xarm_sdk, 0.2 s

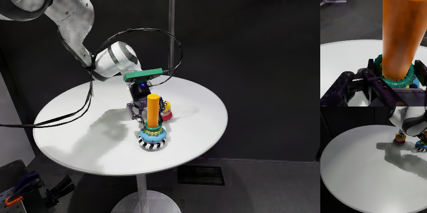R 576 -36 83, -27 -80 -53, -95 32 0, 65. Camera 186 -479 482, 61 63 -49, 72 -70 -1
arm.set_servo_cartesian([576.3, -36.0, 82.8, 179.6, -58.2, -108.4])
arm.set_gripper_position(626)

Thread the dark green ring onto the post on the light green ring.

arm.set_servo_cartesian([573.5, -35.5, 80.9, 179.4, -57.9, -108.5])
arm.set_gripper_position(439)
